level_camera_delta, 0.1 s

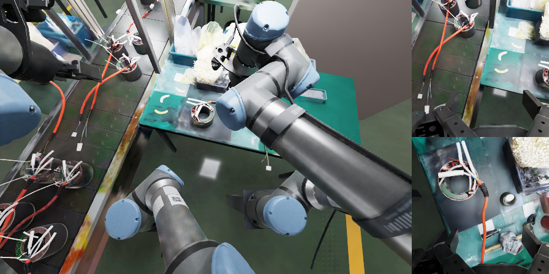R 103 497 375, -7 98 19, 51 -13 85, 88. L -330 330 290, -3 88 48, 100 3 2, 87. Camera 751, 1 94 35, 100 -1 0

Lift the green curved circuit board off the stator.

R431576484489458491500
